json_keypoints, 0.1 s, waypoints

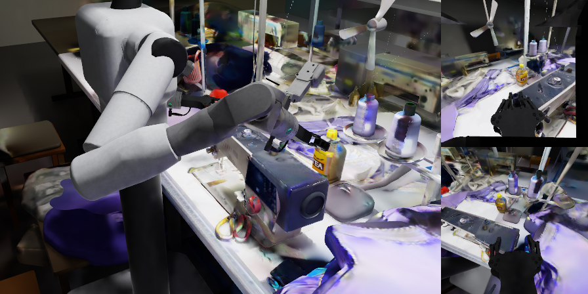R 257 -435 350, 75 31 -59, 38 -93 -1, 72. L 308 35 253, 85 -52 -10, -53 -85 -1, 19. Camera -333 -1072 795, 43 76 -48, 87 -49 0
{"right": {"points": [167.1, -472.0, 421.1, 239.3, -392.3, 350.5, 274.1, -477.9, 349.9]}, "left": {"points": [206.2, 97.4, 265.9, 297.5, 18.2, 253.2, 317.9, 51.1, 253.5]}}

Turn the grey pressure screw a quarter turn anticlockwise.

{"left": {"points": [196.9, 82.4, 263.2, 298.2, 16.9, 251.5, 312.5, 48.1, 251.4]}}
